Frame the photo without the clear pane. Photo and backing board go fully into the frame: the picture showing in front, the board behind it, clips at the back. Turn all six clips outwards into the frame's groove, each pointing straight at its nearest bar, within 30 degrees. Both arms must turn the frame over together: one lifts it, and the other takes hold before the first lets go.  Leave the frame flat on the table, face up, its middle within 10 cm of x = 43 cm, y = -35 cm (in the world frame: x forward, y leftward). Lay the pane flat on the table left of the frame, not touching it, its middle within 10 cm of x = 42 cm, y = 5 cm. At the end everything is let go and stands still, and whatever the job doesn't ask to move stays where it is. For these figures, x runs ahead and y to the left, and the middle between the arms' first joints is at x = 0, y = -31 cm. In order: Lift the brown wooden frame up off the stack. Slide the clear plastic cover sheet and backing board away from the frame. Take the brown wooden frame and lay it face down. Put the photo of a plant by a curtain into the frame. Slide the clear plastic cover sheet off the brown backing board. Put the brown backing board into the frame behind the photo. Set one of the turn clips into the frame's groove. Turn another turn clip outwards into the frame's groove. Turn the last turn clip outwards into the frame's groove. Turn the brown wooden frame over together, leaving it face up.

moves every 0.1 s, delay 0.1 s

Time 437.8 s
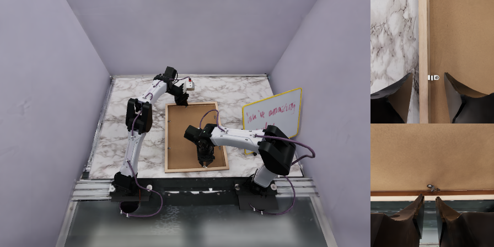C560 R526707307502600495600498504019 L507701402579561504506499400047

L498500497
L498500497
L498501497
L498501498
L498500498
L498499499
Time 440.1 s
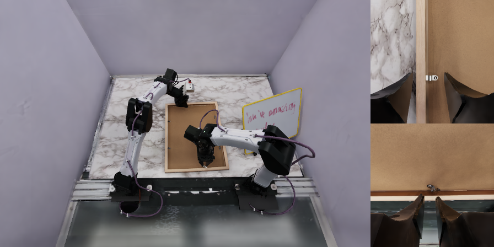C560 R526707307502600495600498504019 L506705401579561503506497400047

L500518505
L500516505
L500517505
L499517504
L499517504
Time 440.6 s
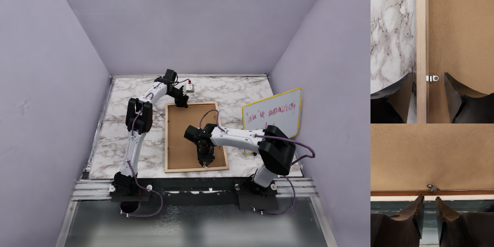C560 R526707307502600495600498504019 L507705402579561504506498400047

L499515502
L499510501
L499502501
L499498502
L499498501
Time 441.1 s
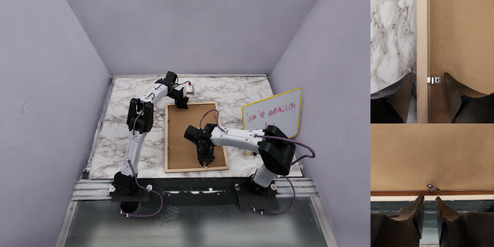C560 R526707307502600495600498504019 L507710402579561503506497400047

L499498501
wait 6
L500499500
L500500500
L500500500500500501460
L500500500500500501460
L500500501500500501463
L500500500500500501471
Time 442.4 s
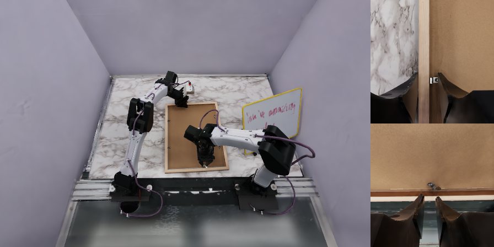C560 R526707307502600495600498504019 L506709402579562504507497400029

L500500500500500501471
L500500500500501500471
hold
hold
hold
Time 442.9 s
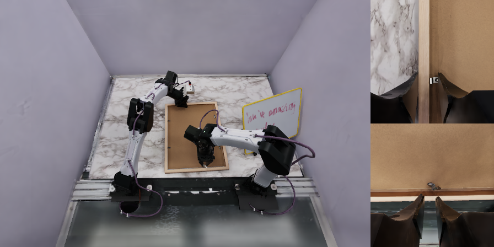C560 R526707307502600495600498504019 L506709402578563504507497400029

hold
R500500500500493501500
R500500500501486502500
R500500500501480503500
R500500501502476504500
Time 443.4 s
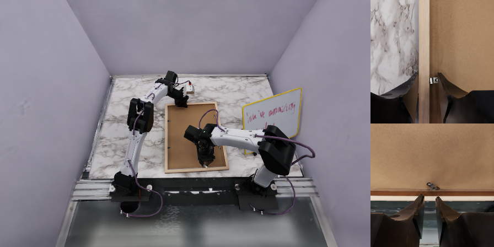C560 R527707307502600495600499509019 L506709402578563504507497400028

R499500500502474505500
R499500500502473506500
R498499499502472506500
R499499498502472506500
R499499497502472506500
